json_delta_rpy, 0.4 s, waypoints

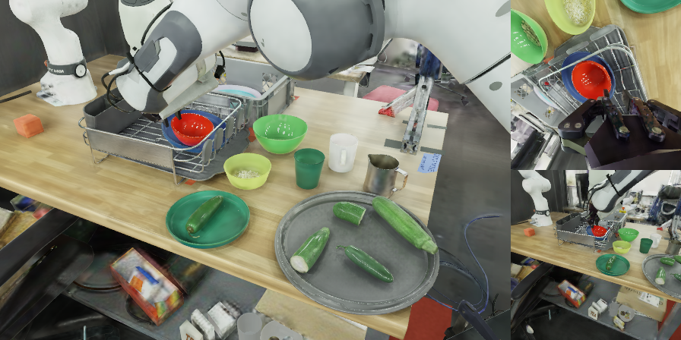R 817 210 173, 43 -15 -89, -21 94 -27, 30. Camera -47 369 602, 76 -33 -56, -40 -92 0

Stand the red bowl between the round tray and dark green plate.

{"arm": {"position": {"x": 6.3, "y": 1.9, "z": -4.0}, "rotation": {"roll": 0.5, "pitch": -1.3, "yaw": 0.0}, "grip": 0.34}}
